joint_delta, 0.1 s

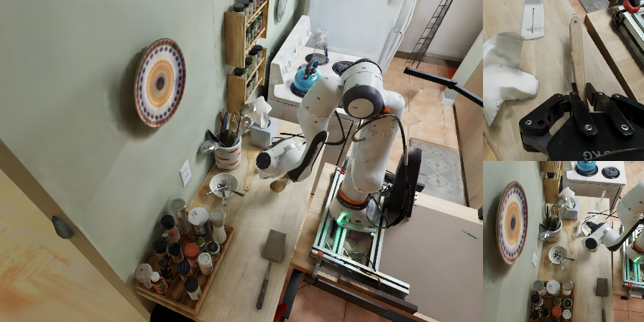R joints 10 4 -3 -159 -46 133 -23, 282 -68 77, -24 -58 -78, -93 36 2, 21. Camera 134 843 1193, 27 -60 -75, -91 -42 0

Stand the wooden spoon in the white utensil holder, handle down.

R464407470493659475429479
